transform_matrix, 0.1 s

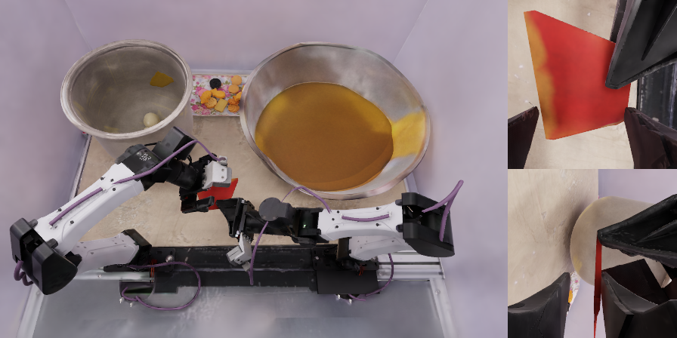R 111 60 165, 17 91 -38, 5 37 93, 28. L 146 102 176, -1 -63 -78, -100 1 1, 84. Camera -172 10 965, 45 -4 -89, -1 -100 4
right matrix: -0.984 0.053 0.170 0.111 0.177 0.373 0.911 0.060 -0.015 0.926 -0.377 0.165; gripper: 0.028
left matrix: -0.002 -1.000 -0.010 0.146 -0.779 0.008 -0.627 0.102 0.627 0.007 -0.779 0.176; gripper: 0.084

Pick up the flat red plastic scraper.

right matrix: -0.981 0.047 0.188 0.113 0.192 0.358 0.914 0.065 -0.024 0.933 -0.360 0.173
left matrix: -0.002 -1.000 -0.010 0.147 -0.778 0.008 -0.628 0.102 0.628 0.006 -0.778 0.176; gripper: 0.044
